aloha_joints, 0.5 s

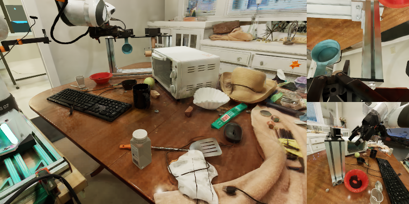R joints -60 32 74 -134 -39 178 -10, 595 243 252, 45 50 -74, -77 64 -4, 84. Camera 9 -644 375, 65 59 -47, 66 -75 -3
[-1.048, 0.556, 1.296, -2.347, -0.685, 3.099, -0.173, 1.00]

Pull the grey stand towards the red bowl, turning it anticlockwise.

[-1.068, 0.599, 1.305, -2.352, -0.665, 3.081, -0.192, 1.00]
